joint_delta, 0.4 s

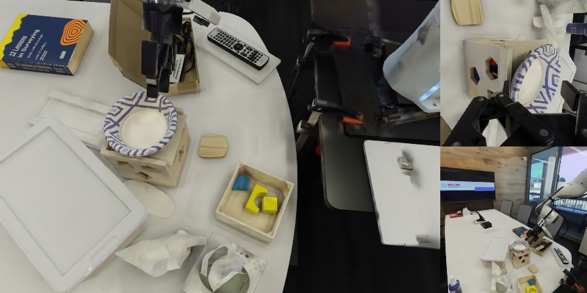R joints -44 40 39 -126 41 148 -44, 540 85 192, 8 70 -71, 6 71 70, 71. Camera 385 441 679, 4 -44 -90, -100 -7 -1

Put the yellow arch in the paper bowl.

R576412544342601708572501
